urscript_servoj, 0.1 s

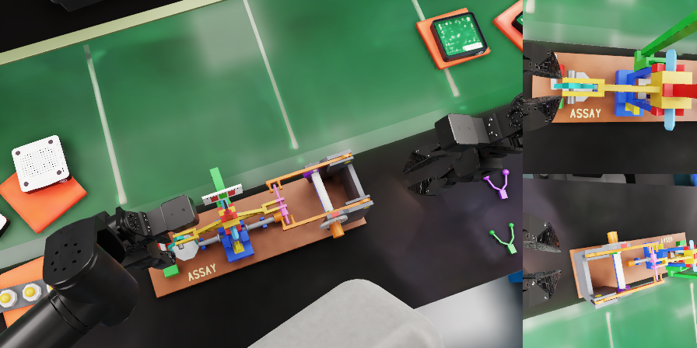R joints -79 -96 93 -126 -35 23 52, 328 -301 207, 9 49 -87, 98 -17 0, 23. L joints -47 52 -68 -123 0 64 -61, 370 149 100, 0 -26 -97, -100 -2 1, 21. Camera 153 38 1142, 28 -9 -96, -32 -95 0
servoj([-1.3734, -1.6735, 1.6314, -2.1906, -0.6068, 0.3966, 0.9158]) # right
rq_move(191) # right
servoj([-0.8201, 0.9117, -1.1864, -2.1451, -0.0005, 1.1205, -1.0562]) # left
rq_move(196) # left

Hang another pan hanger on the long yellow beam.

rq_move(190) # right
servoj([-0.8395, 0.9302, -1.1759, -2.1737, 0.0052, 1.1387, -1.0810]) # left
rq_move(194) # left
